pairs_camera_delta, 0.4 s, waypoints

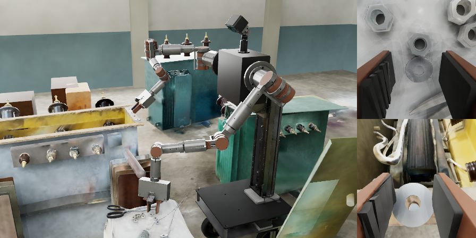R -280 -57 2153, -72 69 -2, -33 -32 89, 29. L -120 430 1610, -6 99 15, -95 -11 30, 35. Camera 978, 0 -94 -34

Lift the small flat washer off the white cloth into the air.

R: position x=-1 y=+5 z=+1 rotation rx=-0.3 ry=-0.1 rz=-0.3 grip=-4 | L: position x=+0 y=+2 z=+1 rotation rx=-0.1 ry=+0.1 rz=-0.1
